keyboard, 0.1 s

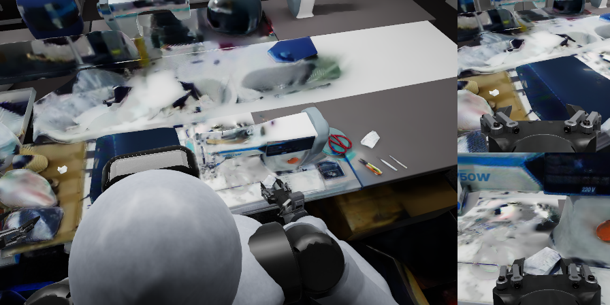R 153 898 472, -27 47 84, 95 -1 31, 57. L -567 691 257, 14 57 81, 99 -2 -16, 90. Camera 951, 0 83 56, 100 0 0

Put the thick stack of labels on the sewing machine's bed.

R> a21 f4 s2 x41
